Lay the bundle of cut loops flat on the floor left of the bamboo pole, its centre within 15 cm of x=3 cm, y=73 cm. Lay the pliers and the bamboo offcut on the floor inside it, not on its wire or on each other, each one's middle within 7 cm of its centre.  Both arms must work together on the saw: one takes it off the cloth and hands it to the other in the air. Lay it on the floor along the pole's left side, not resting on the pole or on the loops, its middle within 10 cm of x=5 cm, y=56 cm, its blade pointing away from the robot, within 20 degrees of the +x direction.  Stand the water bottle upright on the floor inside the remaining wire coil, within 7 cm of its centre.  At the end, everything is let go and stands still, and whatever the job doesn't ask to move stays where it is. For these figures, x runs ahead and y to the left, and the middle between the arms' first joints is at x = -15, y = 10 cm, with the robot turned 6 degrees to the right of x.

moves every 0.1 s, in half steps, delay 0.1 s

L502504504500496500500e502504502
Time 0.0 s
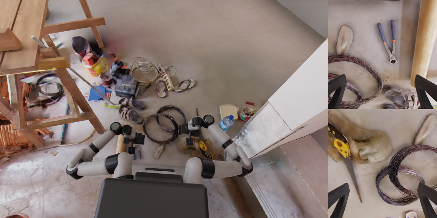C558 R549771370499600501400499508089e603713304 L460786361502600498400502505089e397728306

R506502500 L505514518498484496500e506512506
R506502500 L512528537498470494500e513524511
R504502498 L522542557495458490500e521534519
L534552564495452488500e530542526
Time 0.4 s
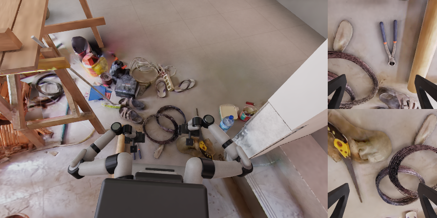C558 R549771370499600501400499508089e603713304 L462792366506600495401505487089e400732308

L539564570495448492500e538546532
L549574569496446494500e547548539
L556582564496448498500e555544544
L560582560498454504500e561538548
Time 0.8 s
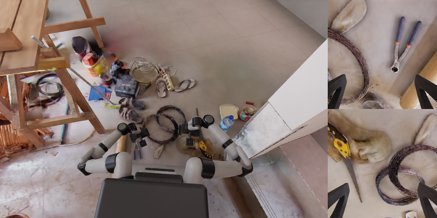C558 R549771370499600501400499508089e603713304 L470809377510599492413505451089e408740314

L562578556503460508500e565532550
L561568550509466511500e565526548
L555558544513472513500e563518544
L549544541515478515500e559510540
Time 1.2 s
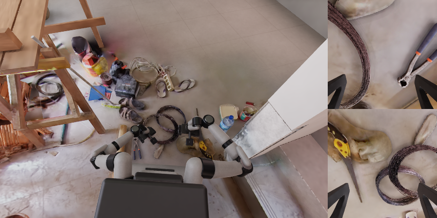C558 R549771370499600501400499508089e603713304 L481825385502600496428498431089e419746323

L537530538517484515500e550506535
L528516532515490511500e538502526
L518506523510494505500e523500515
L507500518506496502500e511500507
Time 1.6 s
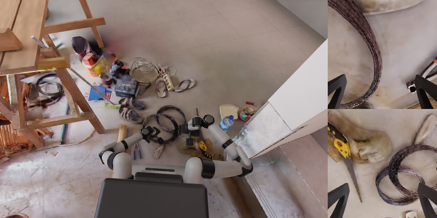C558 R549771370499600501400499508089e603713304 L486830389494600503433498426089e427747328

L501498512
L499498508
L499500508
L499498508
L499498508
L498498506
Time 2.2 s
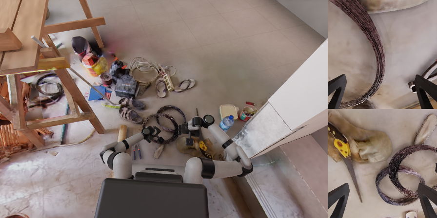C558 R549771370499600501400499508089e603713304 L487830390493600504434498425089e428747329

hold
hold
hold
L500512502500498500465
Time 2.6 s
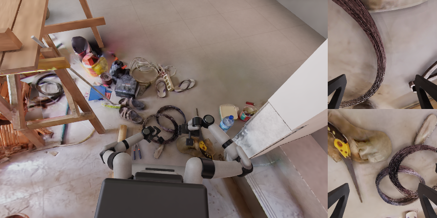C558 R549771370499600501400499508089e603713304 L487830390493600505434499425089e428747329

L500524504500496500465
L502530502500494500479
L502530498500494498500
L504532496498494498500
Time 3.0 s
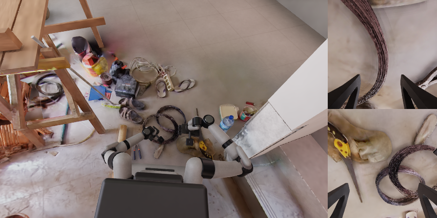C558 R549771370499600501400499508089e603713304 L486835392493600505436500423053e431749329

L500530498498494500500
L504526500500494500500
L506524498
L504522498498496498500
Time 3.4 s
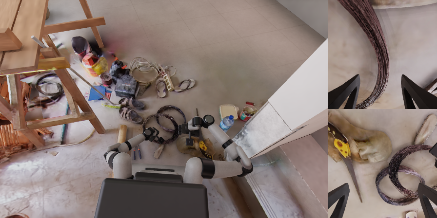C558 R549771370499600501400499508089e603713304 L486840392492600505439500421054e433751329

L502520498
L502518498
L504518496
L504516494
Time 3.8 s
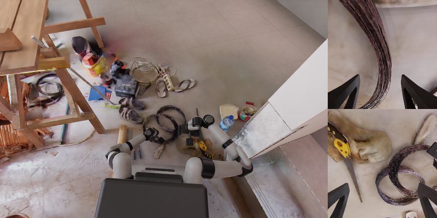C558 R549771370499600501400499508089e603713304 L486843393492600505441499419054e435752329

L504514496
L504514496
L502514496
L502512496
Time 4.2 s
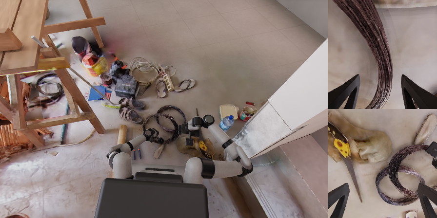C558 R549771370499600501400499508089e603713304 L486845393492600505441499419054e437753329

L502510496
L504510496
L504514496
L502514496
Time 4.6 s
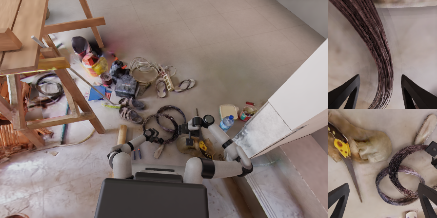C558 R549771370499600501400499508089e603713304 L486847393492600505441499419054e437754329

L502514494
L502512496
L504514496
L504512496
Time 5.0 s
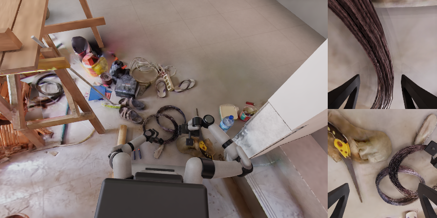C558 R549771370499600501400499508089e603713304 L485849393492600505441499419054e438754329

L504508494
L504504494
L504502496
L502504496
L502504496
L502502496
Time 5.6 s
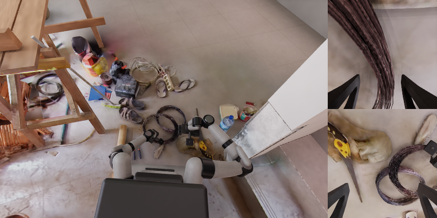C558 R549771370499600501400499508089e603713304 L486850393492600505441499419054e439755329

hold
hold
hold
L500500500500498500460
L500500500500498500460
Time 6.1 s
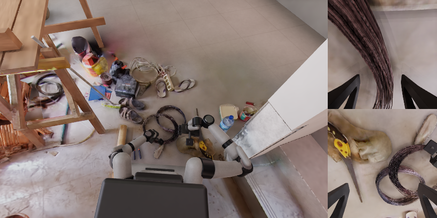C558 R549771370499600501400499508089e603713304 L486850392493600504441499419047e439755328

L500500500500498500460
L500500500500500500480
L500500502500500500481
L500500500500500500481
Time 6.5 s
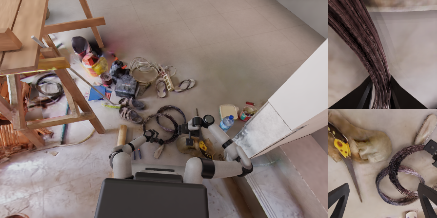C558 R549771370499600501400499508089e603713304 L486850392493600504441499419020e439755328

L502466502
L500436502
L492406505
L480392507502498502490
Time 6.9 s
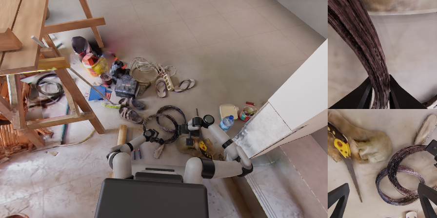C558 R549771370499600501400499508089e603713304 L486841391493600503441498419019e433752327

L454394503504490502490
L430404501504484502490
L414414496502484502490
L410416496500482502490
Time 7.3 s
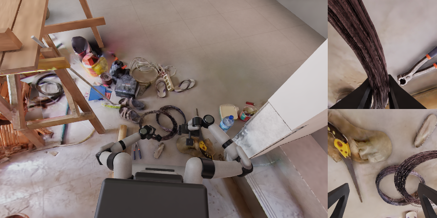C558 R549771370499600501400499508089e603713304 L478824389493600503447499415019e422744326

L414412498502482502490
L416410500504482502490
L418410497504484502490
L416410496502484504490e450406473
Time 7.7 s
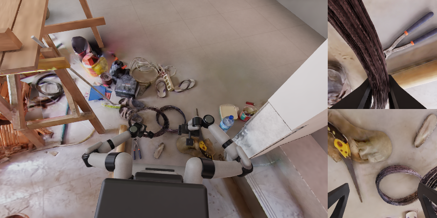C558 R549771370499600501400499508089e603713304 L461807386493600501459498409019e408729320

L414410496502482504490e456402471
L416408502506482502490
L418406501506484502490
L416408498504484504490
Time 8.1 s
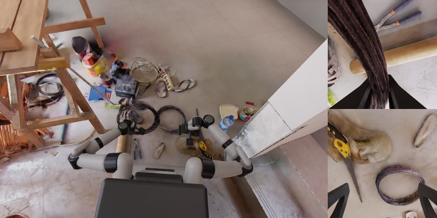C558 R549771370499600501400499508089e603713304 L447793384493600499469497405019e401715314

L448440501504490502490
L479472509506496502490
L504492506
L506496504
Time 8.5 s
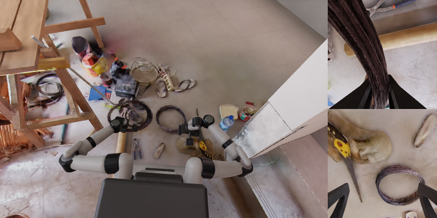C558 R549771370499600501400499508089e603713304 L437784383491600500476498403019e398705310

L504496504
L504496506
L502496504
L502496504
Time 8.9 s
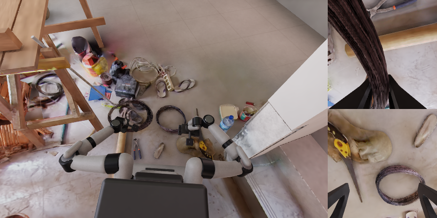C558 R549771370499600501400499508089e603713304 L438784384491600501476498403019e398705310

L502496504
L500496502
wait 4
L498504498e500500500
L497514488496498496490e500498498
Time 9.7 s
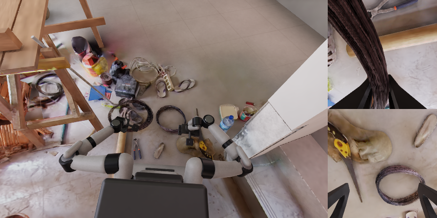C558 R549771370499600501400499508089e603713304 L438783384492600501475499403019e398705309

L494532474491494493490e498498494
L483550461487488489490e497496490
L473564450483482487490e497494486
L470574434479476483490e497494484
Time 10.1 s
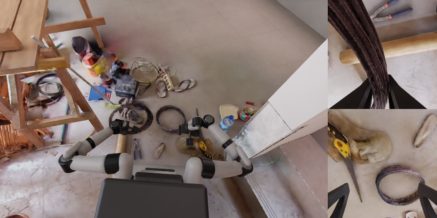C558 R549771370499600501400499508089e603713304 L438791377501600494481494402019e397704308

L469574426481470481490e495492482
L463574420481464483490e495490480
L454574413481458485490e497488478
L448572407483452485490e497488478
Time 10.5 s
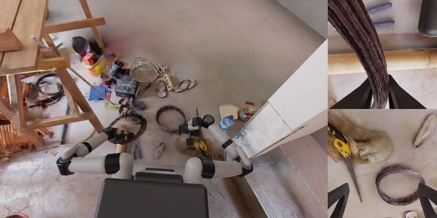C558 R549771370499600501400499508089e603713304 L433804364515598484501484401019e397702305

L440568406485446489490e496486476
L428562405486442495490e499486478
L417556403486438501490e499484478
L407546404488436507490e498484476
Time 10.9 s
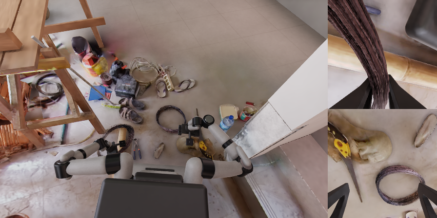C558 R549771370499600501400499508089e603713304 L422817346529594484537473411019e396699300

L399538402491436515490e500482476
L391532395491436521490e501480478
L384524389491440523490e503482480
L385514391492444527490e503482482
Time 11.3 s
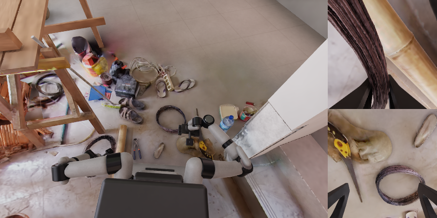C558 R549771370499600501400499508089e603713304 L404824328525596492574475438019e396696296

L387504397492448531490e503484484
L395498403492454529490e503486486
L408492408492462527490e503488488
L421488421494470524490e503488490
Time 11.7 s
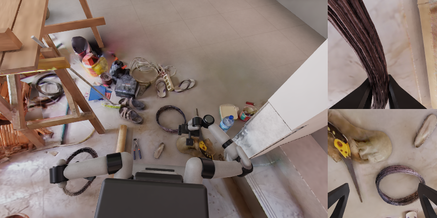C558 R549771370499600501400499508089e603713304 L384825309509599494594489468019e397693293

L440488438495478518490e503490492
L459492459495486510490e502494494
L476494478496494506490e502496498
L489496491
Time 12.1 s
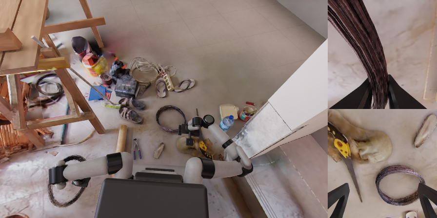C558 R549771370499600501400499508089e603713304 L375824300500600492598498481019e397692292

L495498492
L493498490
L493498490
L493498490
L495500490
L495500492
L498500494
L498500496
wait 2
L498512498
L498524498
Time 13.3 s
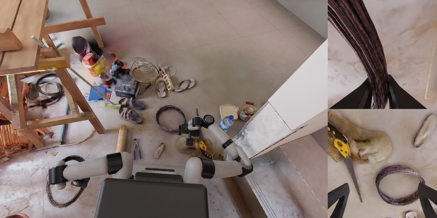C558 R549771370499600501400499508089e603713304 L374823299499600491598499482019e397692292

L502532500
L506534506
L505530510
L503530508
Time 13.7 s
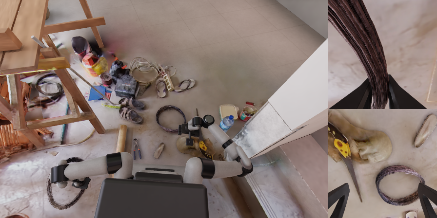C558 R549771370499600501400499508089e603713304 L374829298499600490598499482019e396697294

L500532506
L502534506
L504534504
L504530506
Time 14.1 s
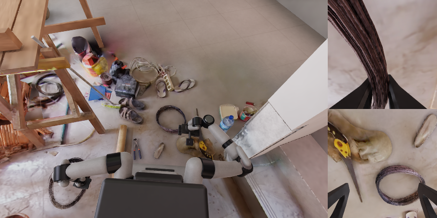C558 R549771370499600501400499508089e603713304 L373835298499600490598500482019e396703296

L505528508
L504522506
L502520506
L502520506
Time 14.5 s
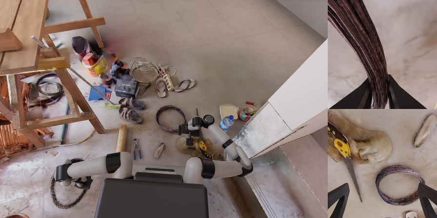C558 R549771370499600501400499508089e603713304 L374839298499600490598499482019e396706297

L500520506
L502518506
L504516506
L504516506
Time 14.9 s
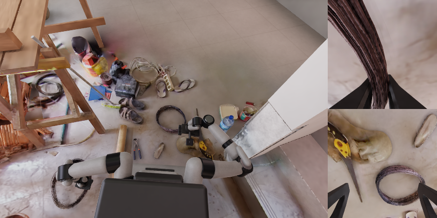C558 R549771370499600501400499508089e603713304 L373842298499600490598500482019e396709297

L503514508
L503510508
L502510506
L500512506
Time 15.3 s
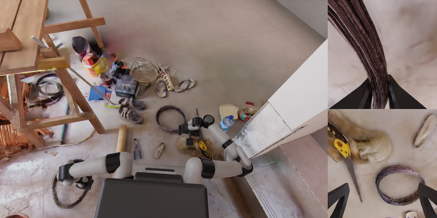C558 R549771370499600501400499508089e603713304 L374844298499600490598499482019e396712298

L500512506
L502512506
L503514508
L503514508
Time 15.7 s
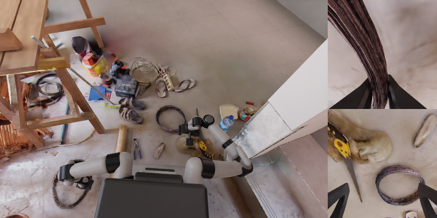C558 R549771370499600501400499508089e603713304 L373846298498600490598500482019e396713298

L505514508
L504514506
L504514504
L502508506
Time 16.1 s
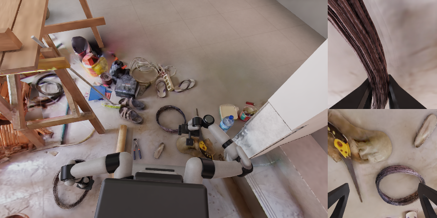C558 R549771370499600501400499508089e603713304 L373848298498600490598500482019e396715298

L502504506
L502504506
L502504506
L503502508
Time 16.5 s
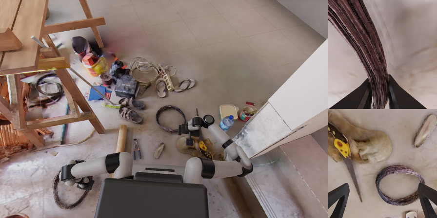C558 R549771370499600501400499508089e603713304 L373848298498600490598500482019e396716298

L504502504
hold
hold
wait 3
L500500500500500498532
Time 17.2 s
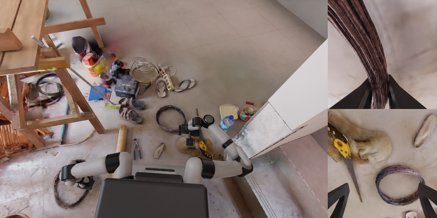C558 R549771370499600501400499508089e603713304 L374849299499600491598500482019e396716298

L500500500500500498532
L500500502500500500527
L504500500500500500507
hold
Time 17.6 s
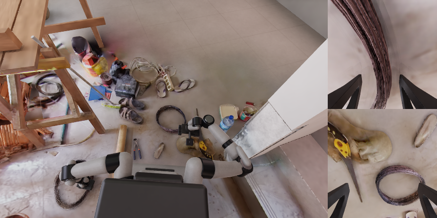C558 R549771370499600501400499508089e603713304 L373849299499600491598500482049e396716298

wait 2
L500470498
L500438500
L491412521500508502500
L485402539500516502500
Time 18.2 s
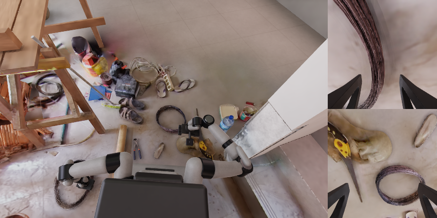C558 R549771370499600501400499508089e603713304 L374841299500600491598499481049e396709297

L491410569502526502500
L493420583502534502500
L496426588502538500500
L496426594502538500500
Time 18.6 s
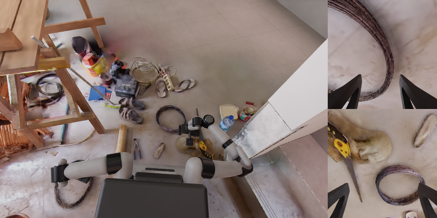C558 R549771370499600501400499508089e603713304 L373824311497600491593499462049e397695294

L490424591500536500500
L494424589500536500500
L494424589502538502500
L496426586500538502500
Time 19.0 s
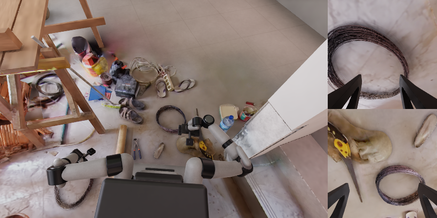C558 R549771370499600501400499508089e603713304 L372808331495600492577499436049e398687292

L494426587500536500500
L496426588500536500500
L499456550500522500500
L503486518502508500500
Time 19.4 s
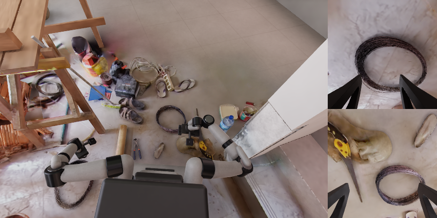C558 R549771370499600501400499508089e603713304 L370795346492599494562500422049e399684291

L506506496
L504506496
L504504496
L504504496
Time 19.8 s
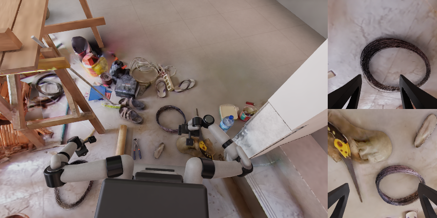C558 R549771370499600501400499508089e603713304 L370794347492600494561500421049e399683291

L502502498
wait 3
L502502502e500502502
L509508509500508500500e498506506
L518518523500518500500e497514512
